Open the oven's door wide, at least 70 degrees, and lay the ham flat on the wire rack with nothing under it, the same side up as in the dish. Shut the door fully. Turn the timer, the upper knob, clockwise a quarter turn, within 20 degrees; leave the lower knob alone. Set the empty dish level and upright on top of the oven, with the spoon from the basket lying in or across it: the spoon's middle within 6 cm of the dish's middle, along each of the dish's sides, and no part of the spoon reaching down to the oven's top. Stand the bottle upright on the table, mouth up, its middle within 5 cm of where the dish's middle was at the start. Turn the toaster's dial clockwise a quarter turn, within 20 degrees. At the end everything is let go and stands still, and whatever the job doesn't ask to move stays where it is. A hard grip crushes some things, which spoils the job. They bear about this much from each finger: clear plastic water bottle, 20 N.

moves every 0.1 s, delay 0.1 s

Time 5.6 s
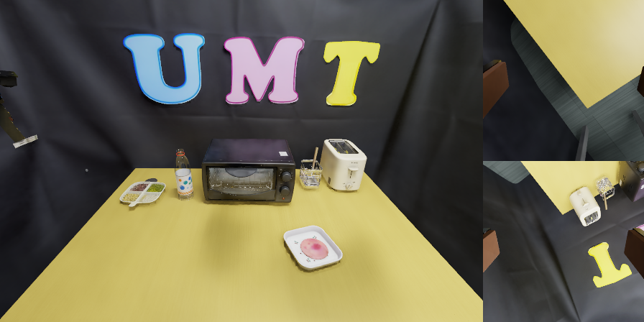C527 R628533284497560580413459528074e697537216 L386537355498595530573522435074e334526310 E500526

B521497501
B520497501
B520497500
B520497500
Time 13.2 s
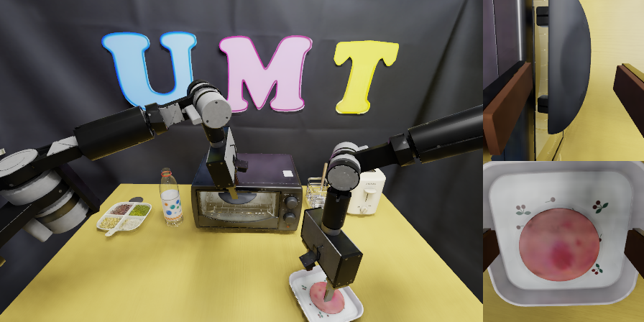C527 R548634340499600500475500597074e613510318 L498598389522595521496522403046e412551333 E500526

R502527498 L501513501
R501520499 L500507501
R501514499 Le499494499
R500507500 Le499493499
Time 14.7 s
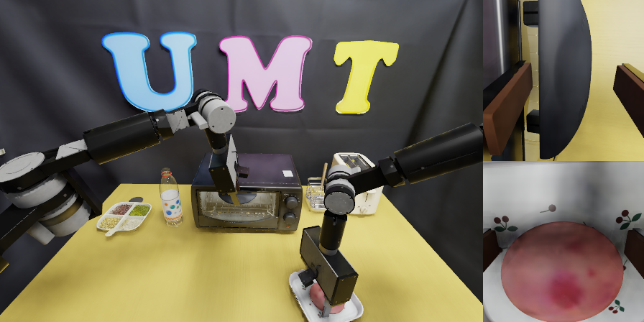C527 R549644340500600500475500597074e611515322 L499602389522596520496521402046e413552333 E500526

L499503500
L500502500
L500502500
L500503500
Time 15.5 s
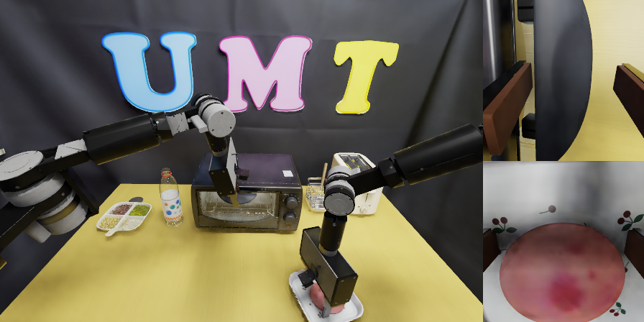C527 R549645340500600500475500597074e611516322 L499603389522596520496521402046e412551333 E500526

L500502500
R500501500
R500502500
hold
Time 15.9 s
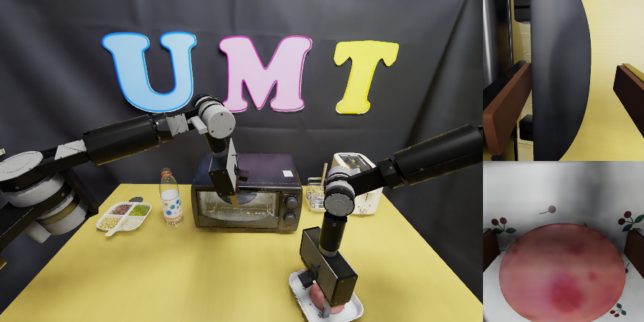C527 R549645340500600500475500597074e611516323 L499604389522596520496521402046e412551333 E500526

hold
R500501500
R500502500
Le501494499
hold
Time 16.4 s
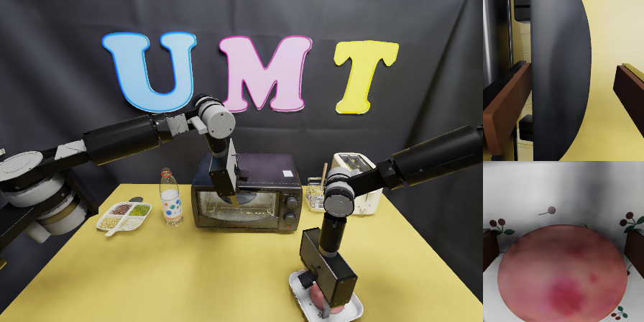C527 R549646340500600500475500597074e611516323 L499604389522596520496521402046e412551333 E500526

L500500500
R500499500
R500498500
hold
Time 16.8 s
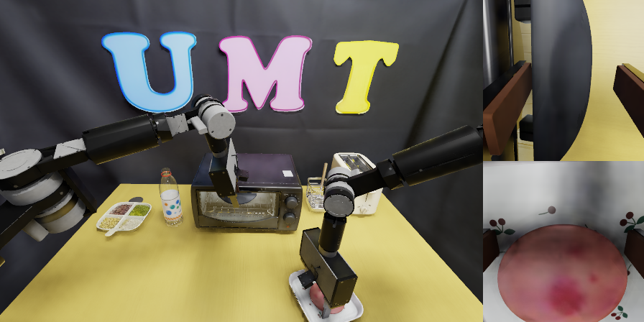C527 R549645340500600500475500597074e611516323 L499604389522596520496521402046e412550333 E500526

hold
hold
hold
R502500500 L500500499
R503500500 L499500498
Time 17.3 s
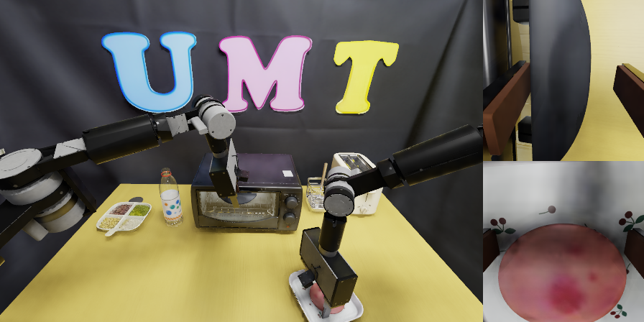C527 R549645339500600500475500597074e611516323 L499604389522596520496521402046e412550333 E500526

R502500501500500500495
R501500501500500500495
R500500500500500500489
R500500500500500499495
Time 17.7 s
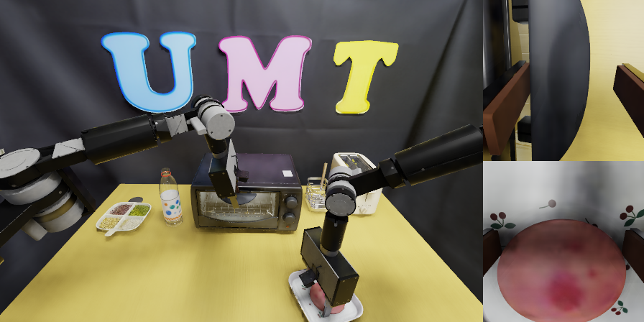C527 R549645340500600500475500597070e611516323 L499604389522596520496521402046e411550333 E500526

R500500500500500499489
R500500500500500500495
R500500500500500500495
R500494500500500500495 L500504494502500501500
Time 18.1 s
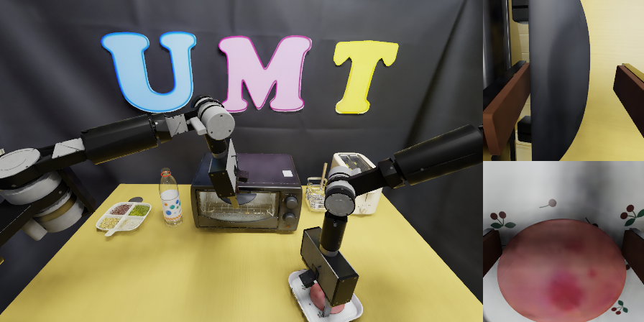C527 R549645340500600500475500597070e611515322 L499604389522596520496521402046e410550333 E500526

R500488500500500500505 L500508489505499502500
R499479502500497500500 L499510483510499503500
R499472504500494500500 L499510479512499503500
R496468512501484499500 L498512479514499503500
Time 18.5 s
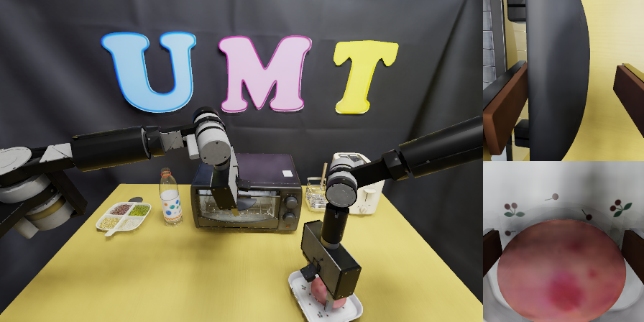C527 R549637340500600500470501595070e613513320 L499608382518593533497534406046e406549334 E500526

R494467518502474498500 L498513480515499503500
R493468520502471498500 L499516480516499504495
R493470521502471498500 L499517483518498503495
R493475521503471498500 L500518484518498503490
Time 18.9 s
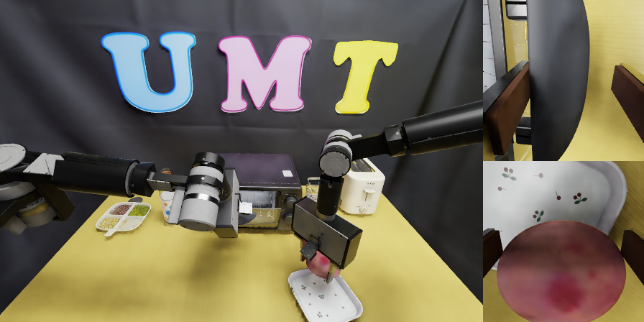C527 R547623349504600503432500574070e614511319 L498614374512581557498557418043e406549334 E500526

R493479521504471498500 L500520484518498503491
R493484520504470498500 L500522485517498503492
R494489520505470498500 L501523486515498503494
R494494520506471499500 L501523488514498502500
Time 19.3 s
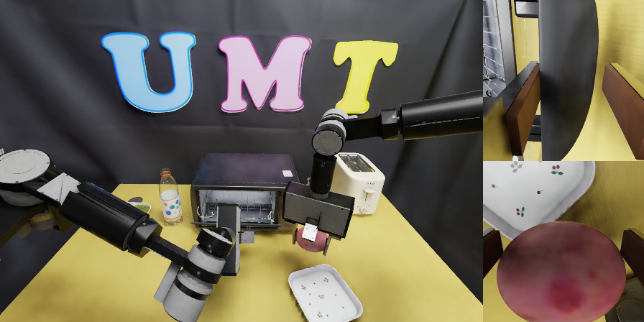C527 R544616358504599512406499535069e615512320 L497623368506564577498577436032e415553333 E500526

R494498519506472499500 L501524489514498501500
R495500517505475499505 L501526491514499501500
R495500514504479499500 L501526493513500500500
R497500510503485499500 L501522495511501500500e512537498
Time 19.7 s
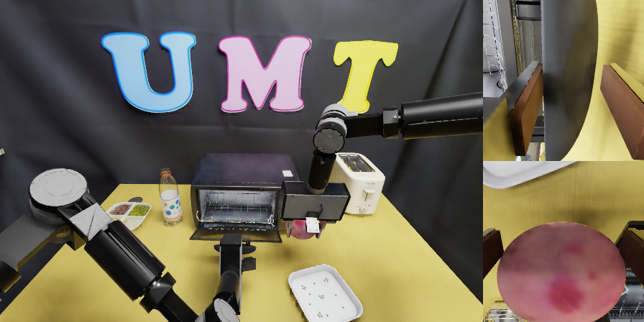C527 R542615366498598520400499496069e616514321 L497633365503545589499589455031e426562331 E500526

R498500507502490499500 L501518496509501500500e506539499
R499500504501495500500 L500512497504500500500
L500504498
hold
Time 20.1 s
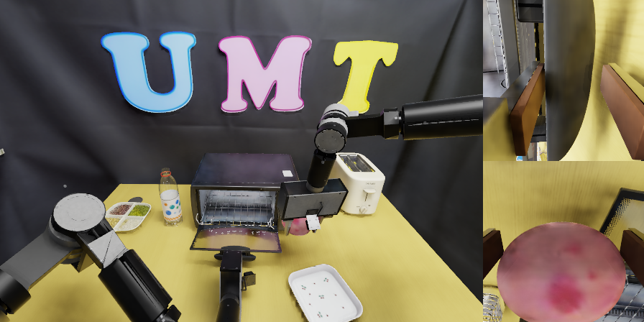C527 R542615368497597522401500487069e617515322 L498637364504538592499593462031e429571330 E500526

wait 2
R491501503501501500500
R483502505502502500500
R471504509504503500500
R462505513505504500500
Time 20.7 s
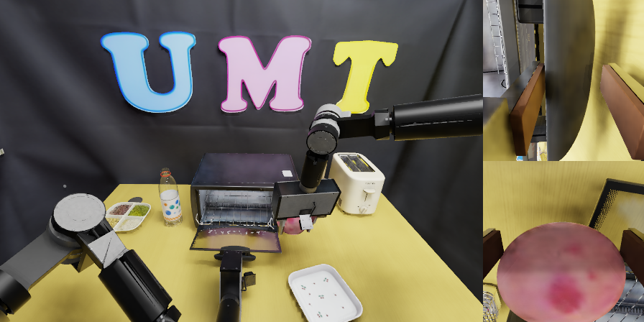C527 R534616370497597526400500490069e609516322 L498638364504538592499592462031e429571330 E500526

R458506514505504500500
R456506515506505500500
R460508518505504500500
R463509522504503500500
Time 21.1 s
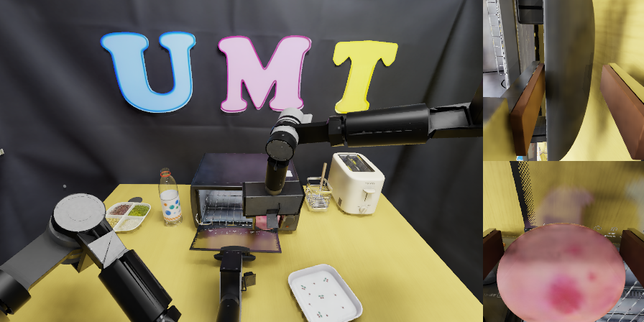C527 R516618378499594534400500497068e592522323 L498638364504538592499592462031e429571330 E500526

R474511528502502500505e473533509
R483513532e482537511
R491512526
R496510519
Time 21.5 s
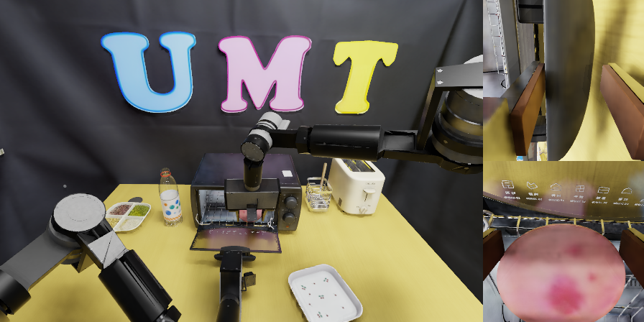C527 R508623390500593535400500499068e581533326 L498638364504538592499592462031e429571330 E500526

R498508515
R499507512
R500504506500500500514e501510504
R500502500500500500507e503505503
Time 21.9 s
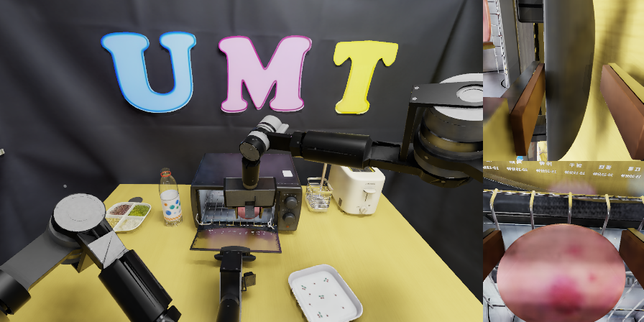C527 R508625395500593536400501498071e579539327 L498638364504538592499592462031e429571330 E500526

hold
hold
hold
hold
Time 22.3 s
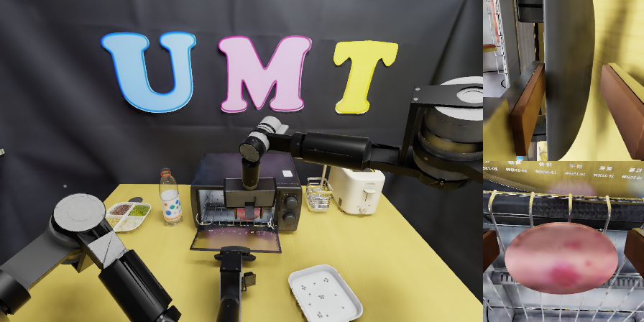C527 R508626395500594535400500499074e580538327 L498638364504538592499592462031e429571330 E500526

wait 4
R500496494
R500492488
R504484479
R507479471 Le492517502
R518474465501499501500e534470497 Le490521502
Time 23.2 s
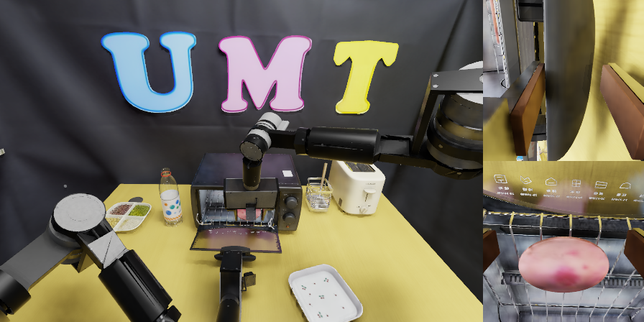C527 R509620386500594535400500499074e586531326 L498637364504538593498593462031e428572331 E500526

R526471461e544467495 L500502500
R539476468502506504500 L500494502497500500500
R549483477504513507500 L500488503493500500500
R556486483505516507500 L499483505490500501505e479501506
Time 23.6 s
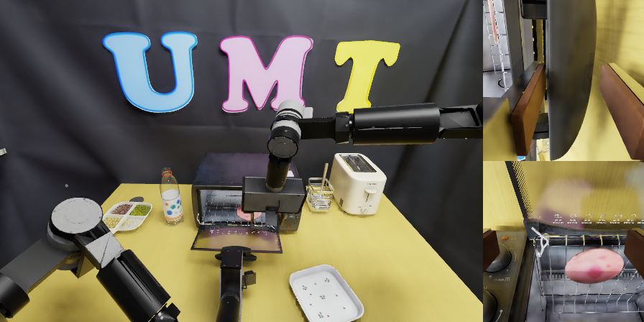C527 R525610371497592539401494508074e605518322 L498636364504544590498590456030e424573332 E500526

R558489487504518508500 L499480507489500501505e478501506
R558492492505521511500 L499480508487501500508
R559493496506523513500 L499479509487501499507
R560496503506527515495 L498479511488501499506
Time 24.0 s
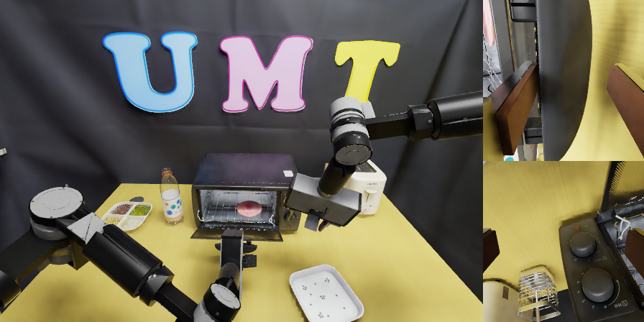C527 R551607367496588546411476538074e628508314 L498628366505561579497579439041e416568334 E500526

R560499510508531518495 L498480513487502498500
R556502516509532521489 L498481514487503498500
R553505521509533522489 L497481516487502498500
R550508523509533522489 L497483517487502498500
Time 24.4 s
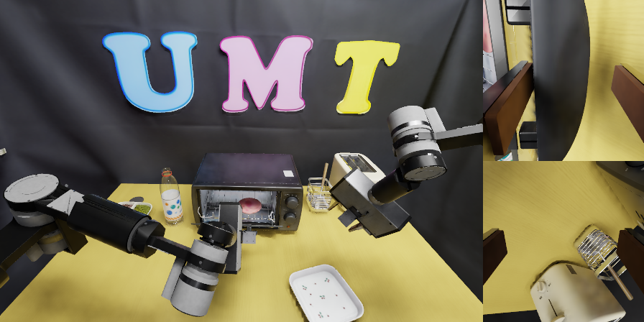C527 R575608374496580560452446569062e646506307 L499620370510576564496565424044e409562335 E500526

R547510524510533522491 L497483517487502498500
R542514526511532522490 L496485519487502498500
R537517528513532521492 L497486520487501498500
R531522529515532519492 L496488520487501498500
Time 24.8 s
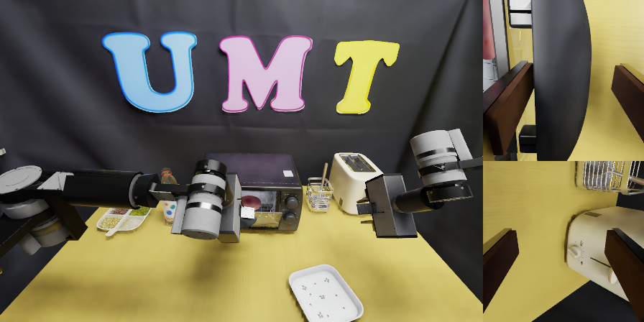C527 R594613386505567574512426566049e654515310 L499613376514587546497547412044e406559335 E500526

R526526530517532518494 L496489521487502498500
R520531530518531516495 L496492519490501498500
R514534529518529514500 L496496515492501498500
R510530525515525512500 L495498514494501499500
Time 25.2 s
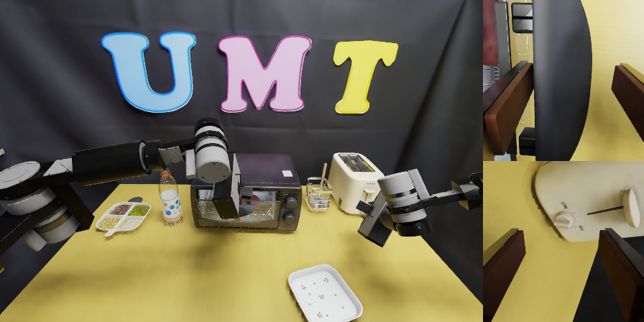C527 R605624400530548582556421526042e648534324 L500608382518593531497532405044e408557335 E500526

R508526521512521510500 L495499514495501500500
R506519514509515507500 L494500513495501500500
R504513509506510505500 L494500513496501499500
R501506505503505502500 L494501513496501499500e501499500
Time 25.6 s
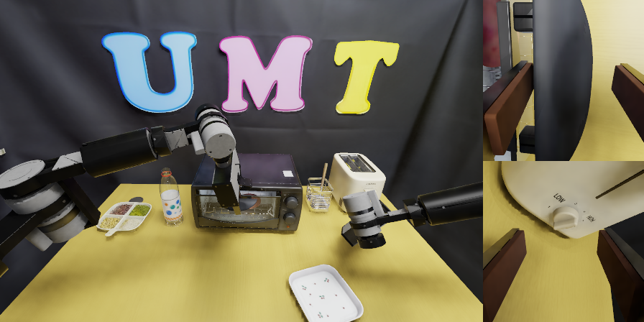C527 R608632407545540580568427499042e640549332 L500606386520595525496526404044e411555334 E500526

R499502501 L494502513496501499500e503498499
L494502512497501500500
L494503512497501500500
L493504508
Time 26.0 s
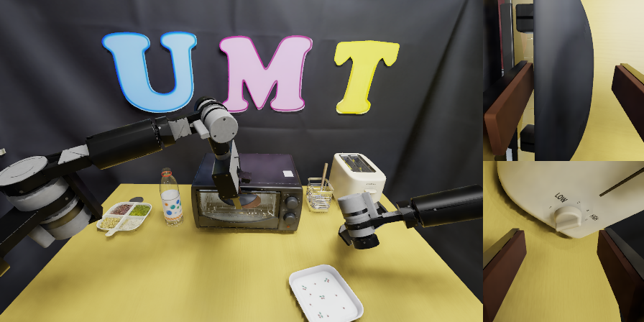C527 R608633407546540580568427498042e638551333 L500605389522595520496521402044e413553333 E500526

L493505505
L493506504
L493506504
L493506504
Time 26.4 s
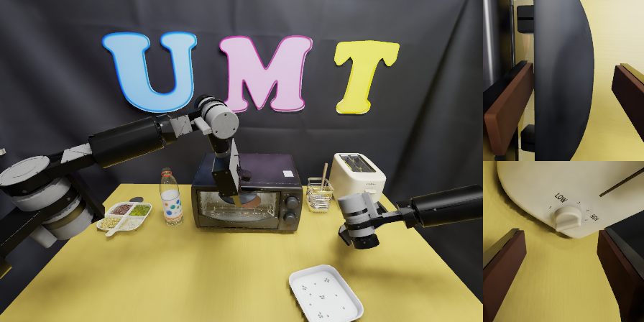C527 R608633407546540580568427498042e638551333 L500604390522595520496521402044e414553333 E500526

L493506504
L495504503
L495504503
R504502504 L495501502
R507504507 L494497502
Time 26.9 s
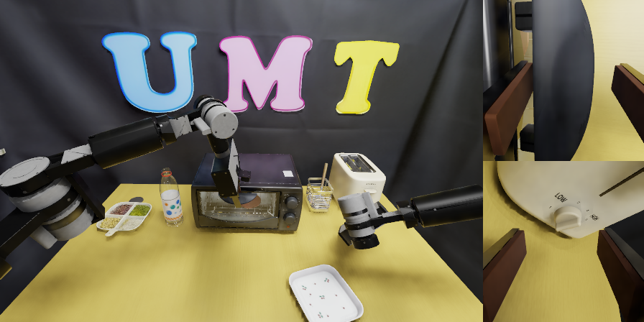C527 R608633408545540580568427498042e639552332 L500604390522596519496521402044e414553333 E500526

R512507511500500500495 L494492502
R515509515500500500495 L494491501501500500500
R513507513 L495485499505500500500
R509506510 L495478498508500500500
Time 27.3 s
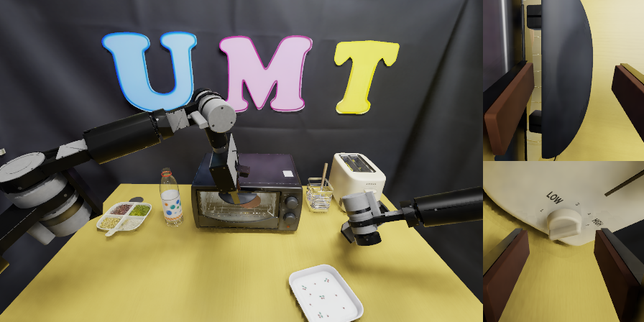C527 R613636414545540580568427498038e641553332 L499598389522595523496524403044e412550333 E500526

R506505509 L495481499507500500500
R505504507 L495487500506501500500e489488499
R503502503500500500495 L496495502e493493499
R501501501500500500495 L495500503
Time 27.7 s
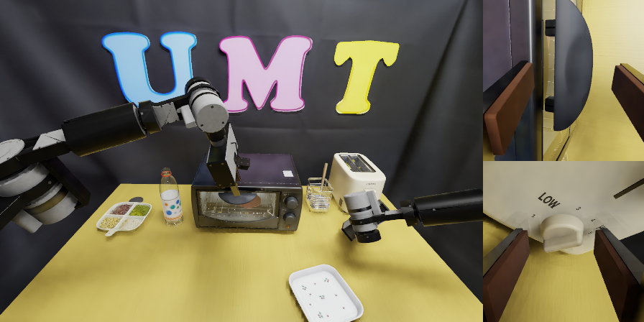C527 R615638417545540580568427498035e642555332 L499591388523592531496533406044e408545333 E500526

R501500500500500500491 L496503503
R501500500500500500491 L496503503
R500500500500500500491 L496503503
R500500500500500500491 L496503503
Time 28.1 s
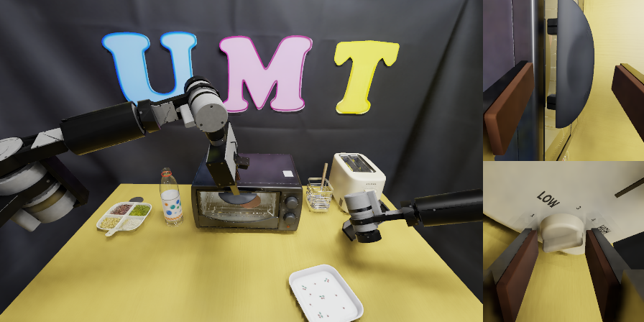C527 R615638417545540580568427498024e642555332 L499592388523592531496533406044e408545333 E500526

R500500500500500500491 L497502502
R500500500500500500495 L498501501
R500500500500500500495
R500500500500499507495
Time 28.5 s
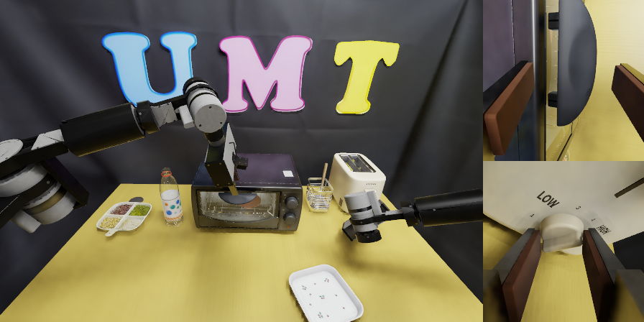C527 R615638417545540580568427498024e644555331 L498592388523592531496533406044e407546333 E500526

R500500500500499513506
R501500500500500521500
R501500500501501528500
R502500500501501529500
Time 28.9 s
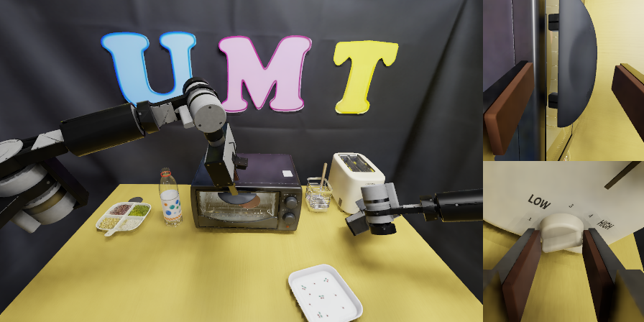C527 R614638417530551581588452498024e656554326 L498592388523592531496533406044e407546333 E500526

R502500499500501529500
R503500499500501529500
R503500499501501529500
R503500500501501529500 Le501494498
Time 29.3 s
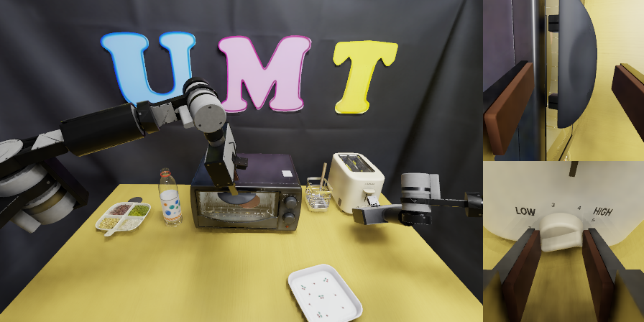C527 R613638417504559581600497498024e674558315 L498592388523592531496533406044e407545333 E500526

R503500500501501529500 Le501494498
R503501499501501529500
R503500499501500529500
R503501500500500529500
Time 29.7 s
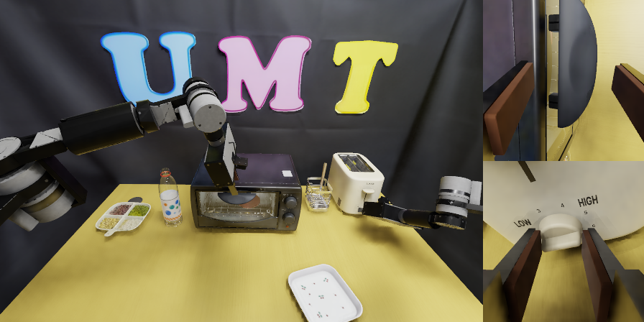C527 R613637417477553582591541499023e687566303 L498592388523592531496533406044e407545333 E500526

R503501500500501529500
R504502500500501522506
R504503500500501516500
R503502500500501508516
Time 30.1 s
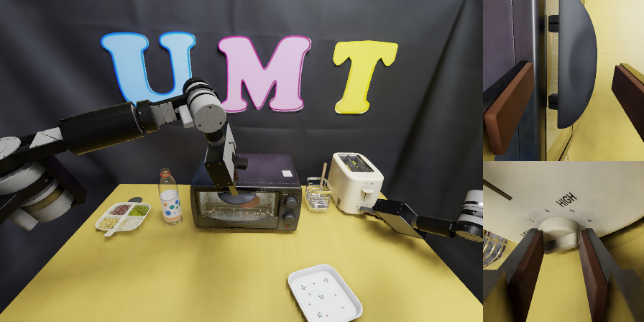C527 R613637417460541582570571499020e693572296 L498592388523592531496533406044e407544333 E500526

R502502499500500502516
R500500500500500500505
hold
hold
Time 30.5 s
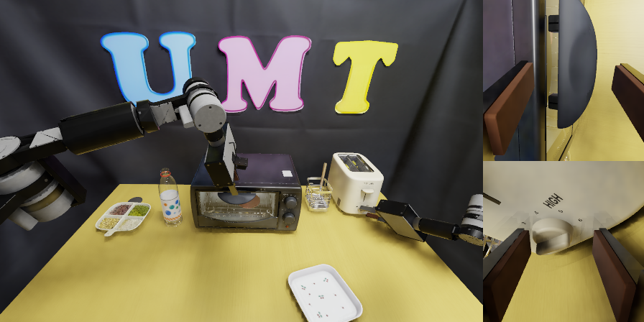C527 R614638417460541582569572498036e694574294 L498592388523592531496533406044e406544333 E500526

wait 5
R503497494 L494496501500497498500
R506494488 L488493502500493497500
R499488481498501493500 L479488503500489494500
R491483475496502486500 L472484503501486491500
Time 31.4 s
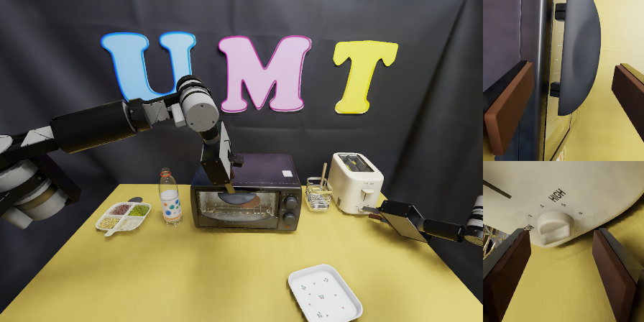C527 R615636411463545582573568496036e694571294 L493589389524591533507533406044e399544333 E500526

R477475471495502479508 L463480505501482488506
R467471468493502472508 L457476506501479486506
R459468468493502470508 L451478508502476485505
R457469469494501470506 L450482509502475485500
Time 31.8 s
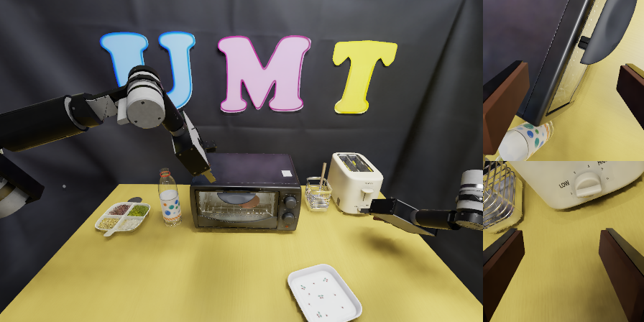C527 R601624399489563577594532486048e681559306 L472579392530584545544529415052e375544332 E500526

R452471471497500470505 L448490510501476485500
R449474475500498472500e415458551 L448497511501475484500
R446480479503496474500e409464541 L449504512501475484505
R444483484506494475500 L451509513501476485505
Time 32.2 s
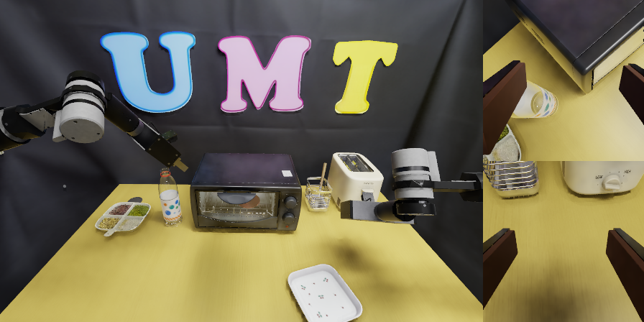C527 R581613387518562576598488487052e648544327 L449576396530576558578515440056e354550327 E500526

R441488487508492477500 L458509511501480487500
R440490490510490478500 L464508509501483489500
R441493493511490479500 L475507507500488493500
R441494494512490478500 L482505505500492495500
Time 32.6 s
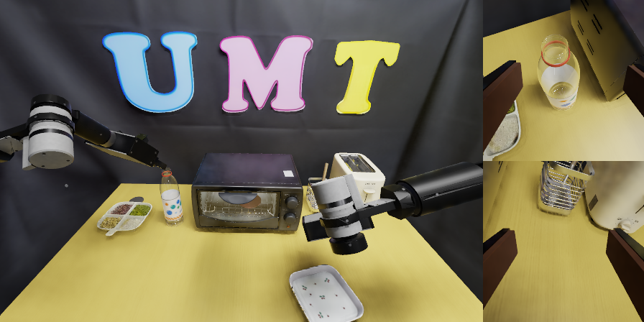C527 R559609382527542587590457493052e614541332 L437581400526570566592502462058e345558324 E500526

R448498497511490479500 L491502502500496497500
R456501500510490481500 L498501500
R470502501507493487500
R481502501505496492500e483518501
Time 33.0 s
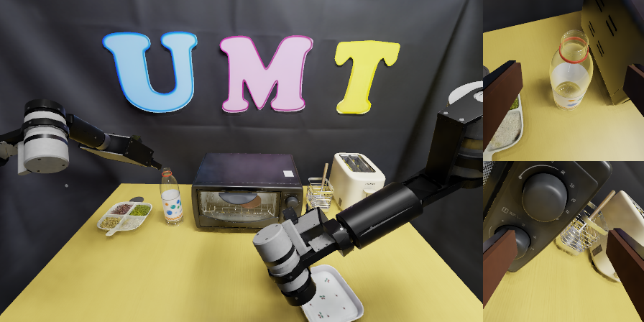C527 R541609382523522595576435496052e590543331 L435581401525570567594500465058e343560323 E500526

R491501501503498495500e495516503
R498503499
hold
hold
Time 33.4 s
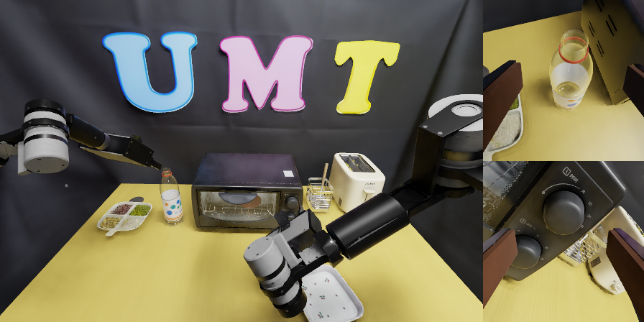C527 R539609382522518596573432496052e587547332 L435581401525570567594500465058e343560323 E500526

hold
R502501508
R504503516
R507503521
R507503524e518513507
R505502520e517516507
